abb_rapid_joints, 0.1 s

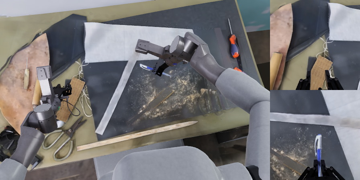R joints 40 30 -63 -64 14 43 43, 446 -132 107, 6 33 -94, 86 -50 -12, 7. L joints -13 49 49 -91 -71 22 23, 450 254 126, 60 -18 -78, -12 -98 13, 33. Camera 108 28 1301, 22 -5 -97, -21 -98 0
T_ROB_R: MoveAbsJ [40.3,30.3,-63.5,-64.4,14.4,42.6,43.3], vmax, fine, tool0;
T_ROB_R: g_MoveTo 6.9;
T_ROB_L: MoveAbsJ [-13.0,48.9,49.3,-91.3,-71.4,22.3,22.7], vmax, fine, tool0;
T_ROB_L: g_MoveTo 32.6;

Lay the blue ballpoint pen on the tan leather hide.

T_ROB_R: MoveAbsJ [31.4,25.5,-50.4,-69.3,22.8,54.2,28.4], vmax, fine, tool0;
T_ROB_R: g_MoveTo 0.0;
T_ROB_L: MoveAbsJ [-8.8,44.8,49.7,-97.3,-71.7,18.6,29.0], vmax, fine, tool0;
T_ROB_L: g_MoveTo 33.4;
